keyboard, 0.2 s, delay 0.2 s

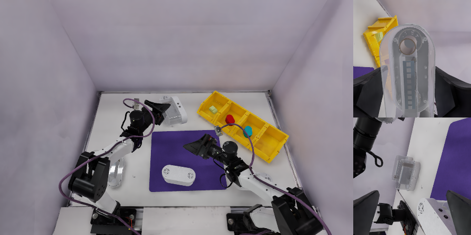R 55 803 361, -79 18 59, 38 89 24, 94. L -60 764 547, 51 16 84, 20 -98 6, 62. Camera 989, -1 84 55, 100 1 0

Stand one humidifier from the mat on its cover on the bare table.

R> a2 f2 s5 i2 q3 l3 L> a22 f3 w3 e2 j4 x41
